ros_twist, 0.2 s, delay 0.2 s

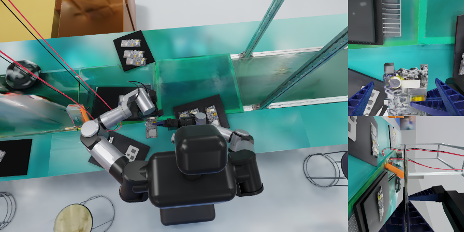R 309 160 171, 0 100 0, 0 0 100, 5. L 357 179 181, 7 1 -100, 2 -100 0, 102. Camera 0 55 1288, 30 -2 -95, -9 -100 -1

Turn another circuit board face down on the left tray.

right_twist: {linear: {x: -0.001, y: 0.001, z: 0.005}, angular: {x: 0.01, y: -0.71, z: 0.01}}
right_gripper: {position: 0.000}
left_twist: {linear: {x: 0.000, y: 0.000, z: 0.000}, angular: {x: 0.00, y: 0.00, z: 0.00}}
left_gripper: {position: 0.103}
